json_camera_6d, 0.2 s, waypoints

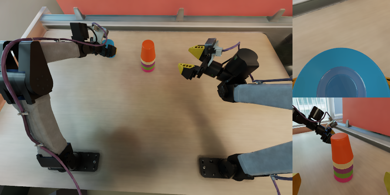R 164 -164 476, -83 -49 26, 55 -75 36, 93. L -222 -298 682, 40 -41 82, 87 44 -21, 82. Camera 559, -1 -41 -91
{"right": {"position": [0.164, -0.164, 0.476], "rotation": [-0.018, -0.438, -0.899, 0.554, -0.753, 0.355], "gripper": 0.093}, "left": {"position": [-0.222, -0.298, 0.682], "rotation": [0.271, -0.803, -0.531, 0.875, 0.436, -0.213], "gripper": 0.082}}

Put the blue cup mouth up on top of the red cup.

{"right": {"position": [0.164, -0.164, 0.476], "rotation": [-0.018, -0.438, -0.899, 0.554, -0.753, 0.356], "gripper": 0.093}, "left": {"position": [-0.222, -0.298, 0.682], "rotation": [0.271, -0.803, -0.531, 0.874, 0.436, -0.213], "gripper": 0.075}}
